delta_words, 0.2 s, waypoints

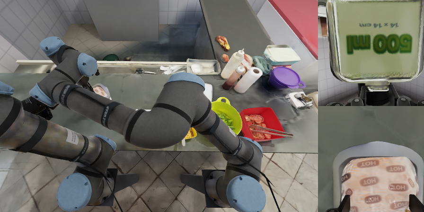R -384 611 404, 1 100 0, 64 0 -77, 84. L -452 492 351, 77 -2 63, -63 0 77, 35. Camera 762, 0 89 46, 100 0 0

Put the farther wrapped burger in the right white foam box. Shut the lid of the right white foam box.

R right 34 up 84 away 26 tipaway 0 open 4 L right 4 away 3 tipnear 1 tipleft 1 close 1
